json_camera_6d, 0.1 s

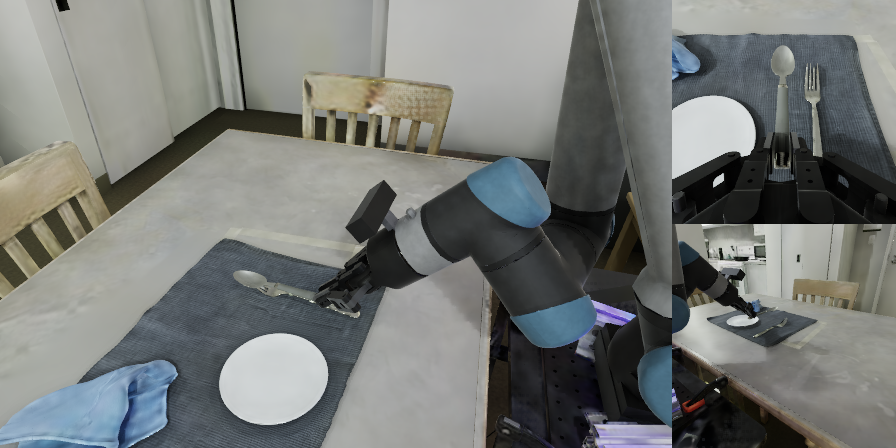R -9 95 621, -66 45 60, 36 -52 77, 13. Camera 507, 0 -83 -56
{"arm": {"position": [-0.009, 0.095, 0.621], "rotation": [-0.661, -0.727, -0.187, 0.356, -0.523, 0.774], "gripper": 0.013}}

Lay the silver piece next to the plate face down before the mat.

{"arm": {"position": [-0.002, 0.084, 0.614], "rotation": [-0.770, -0.600, -0.217, 0.284, -0.627, 0.725], "gripper": 0.000}}
